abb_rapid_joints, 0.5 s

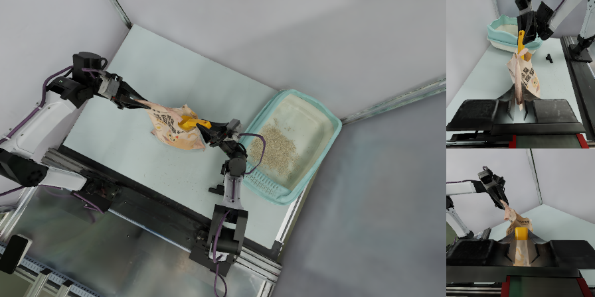R joints 14 120 62 84 -52 43, 432 -37 235, 33 91 27, 91 -22 -35, 21. L joints 2 103 85 -34 76 50, 405 166 253, 19 -96 -18, -98 -19 0, 11. Camera 313 -176 907, 11 4 -99, 44 -90 1
T_ROB_R: MoveAbsJ [14.4,119.9,62.3,83.7,-52.5,43.0], vmax, fine, tool0;
T_ROB_R: g_MoveTo 21.3;
T_ROB_L: MoveAbsJ [1.9,102.7,85.2,-33.6,76.2,50.4], vmax, fine, tool0;
T_ROB_L: g_MoveTo 11.4;

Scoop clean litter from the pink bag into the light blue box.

T_ROB_R: MoveAbsJ [13.1,120.3,64.0,86.3,-57.0,47.0], vmax, fine, tool0;
T_ROB_R: g_MoveTo 0.0;
T_ROB_L: MoveAbsJ [1.9,102.7,85.1,-34.3,76.4,50.8], vmax, fine, tool0;
T_ROB_L: g_MoveTo 0.0;
